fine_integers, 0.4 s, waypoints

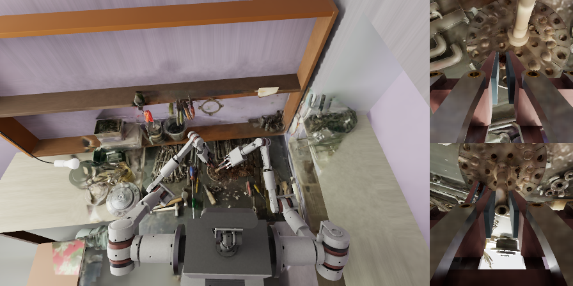R 524 13 111, -7 63 -77, -93 -31 -17, 14. L 556 71 68, -7 -33 -94, -98 21 0, 7. Camera -122 29 1351, 55 2 -83, 2 -100 -1
52434,1328,11050,-21164,14301,5851,1402,55627,7098,6791,17915,-22207,3153,725

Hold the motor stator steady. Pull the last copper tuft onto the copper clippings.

52413,1441,11068,-21099,14372,5895,0,55329,6870,9156,17916,-22219,3145,0
